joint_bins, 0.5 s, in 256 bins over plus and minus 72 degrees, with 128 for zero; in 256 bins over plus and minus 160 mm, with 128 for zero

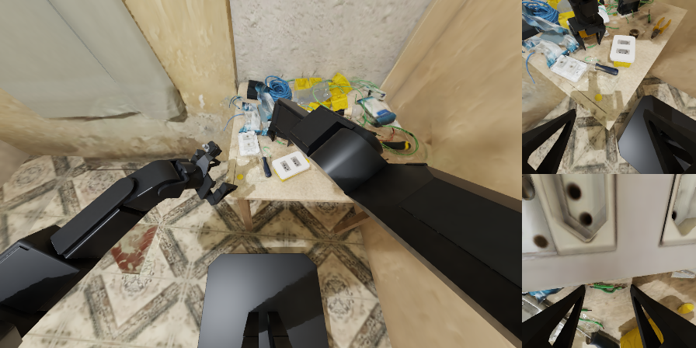R joints -56 -8 43 -21 -49 -45 65, 695 -72 12, 4 -1 -100, -41 -91 0, 65. L joints 9 -41 -31 114 41 -15 -49, 462 123 129, 44 -60 -67, -82 -58 -1, 99. Torso joints 60. Base. Camera 218 22 552, 50 -1 -86, 0 -100 1

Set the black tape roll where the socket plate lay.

128 127 128 128 128 128 126 149 128 128 128 128 128 128 128 255 128 128 128 128
